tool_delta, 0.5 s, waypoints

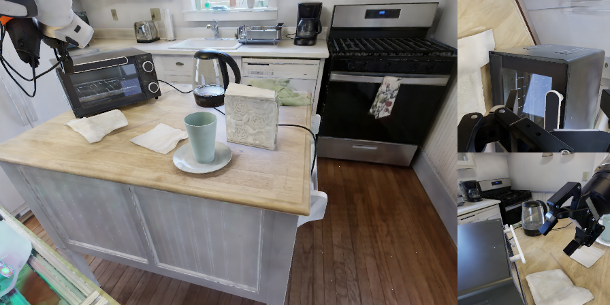R -545 162 815, -50 65 58, -42 -76 49, 88. Camera 408, -2 55 84, 100 3 0

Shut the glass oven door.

done
